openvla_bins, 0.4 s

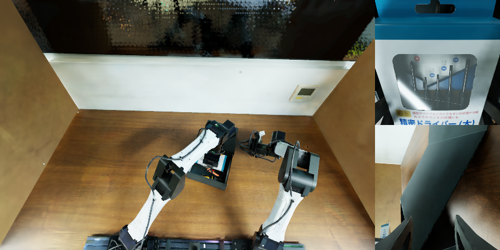R 293 111 977, -81 -10 58, 41 61 68, 42. L 119 165 863, 3 57 82, 33 -78 53, 77. Camera 901, 2 -62 -78

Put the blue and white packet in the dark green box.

128 133 134 124 124 139 103 128 128 128 128 128 128 166
